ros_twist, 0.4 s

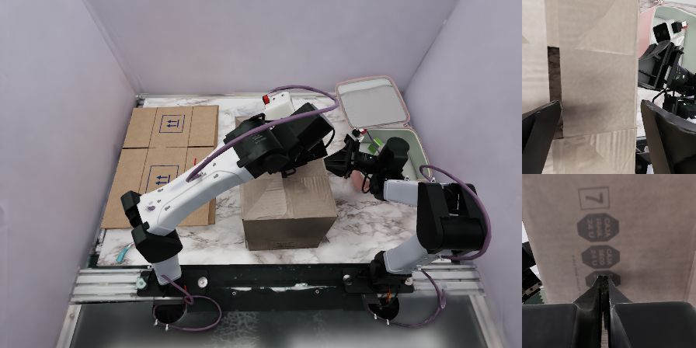R 301 -143 196, 32 95 -1, -4 0 -100, 0. L 253 -52 311, 69 -25 -68, 9 -90 42, 87. Camera -114 44 854, 49 -1 -87, -1 -100 0

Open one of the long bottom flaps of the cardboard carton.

right_twist: {linear: {x: 0.000, y: 0.000, z: 0.000}, angular: {x: 0.00, y: 0.00, z: 0.00}}
right_gripper: {position: 0.000}
left_twist: {linear: {x: 0.019, y: -0.011, z: -0.044}, angular: {x: -0.39, y: -0.07, z: -0.02}}
left_gripper: {position: 0.088}
